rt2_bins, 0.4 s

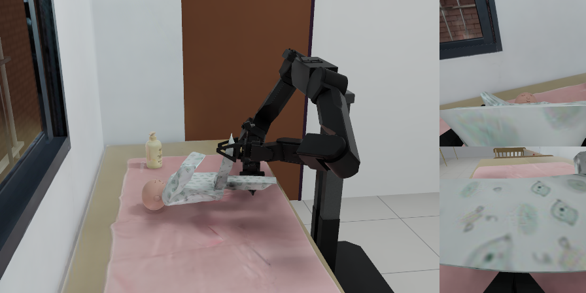R 267 186 48, 13 95 -29, 99 -14 -2, 0. L 405 264 269, 98 -19 7, -18 -98 -11, 69. Camera 583 1779 832, -11 -93 -34, -99 11 0

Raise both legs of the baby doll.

0 126 126 159 127 129 128 255 129 128 126 129 132 128 179
